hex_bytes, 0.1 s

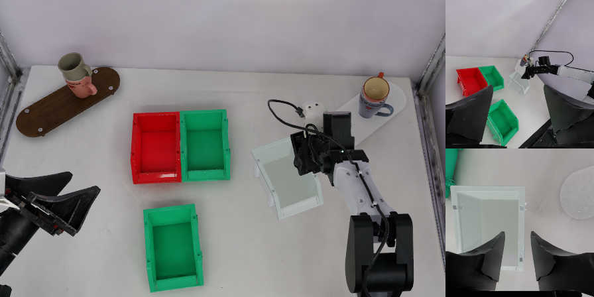R 201 1100 625, -28 73 62, 92 3 38, 42. L -249 783 395, 55 -14 82, 70 -47 -54, 83. Camera 1196, 0 86 51, 100 0 0

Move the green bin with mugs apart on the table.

86B7958237C08218347E5800800800800800800000
